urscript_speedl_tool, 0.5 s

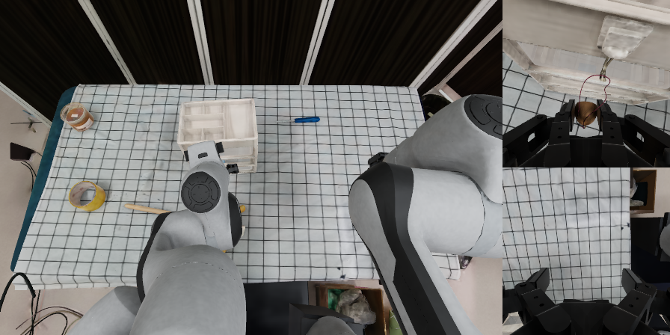R 259 568 153, -1 100 -1, -9 -1 -100, 85. L -94 742 285, -3 88 46, 97 -9 24, 26. Camera 885, 1 93 37, 100 -1 0

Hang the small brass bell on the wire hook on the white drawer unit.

speedl(in_tool([0.000, 0.000, 0.000, 0.00, 0.00, 0.00]), a=5) # right
rq_move(0) # right
speedl(in_tool([0.000, -0.001, 0.001, -0.01, -0.01, -0.01]), a=5) # left
rq_move(254) # left
